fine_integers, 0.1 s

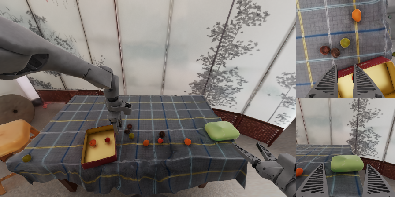R 405 -497 133, 97 0 -26, 0 -100 0, 119. L 559 188 82, 2 0 -100, -99 10 -2, 49. Base. Camera 48 23 675, 82 -2 -57, -2 -100 2
40514,-49669,13334,24848,3,19139,11885,55937,18829,8154,-20910,23184,-206,4896,0,0,0

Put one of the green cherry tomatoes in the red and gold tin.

40533,-49642,13317,24853,1,19136,11885,55595,13172,6840,-18765,25096,-122,5048,-1,0,-5
